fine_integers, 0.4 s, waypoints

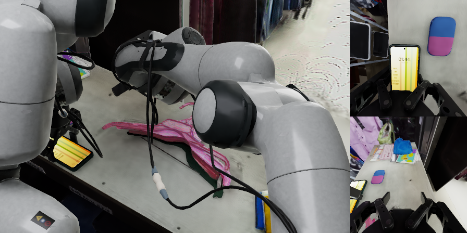R 651 388 93, 22 67 -71, 95 -32 -1, 90. L 422 468 6, 0 0 -100, 98 -22 0, 81. Camera -291 -157 898, 70 29 -65, 38 -92 0
65102,38837,9254,-20793,-14816,-8401,8960,42156,46787,647,-24526,-19623,62,8076

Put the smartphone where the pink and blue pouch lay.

64976,38968,9254,-20775,-14835,-8394,8960,41969,46939,389,-24591,-19529,60,4058
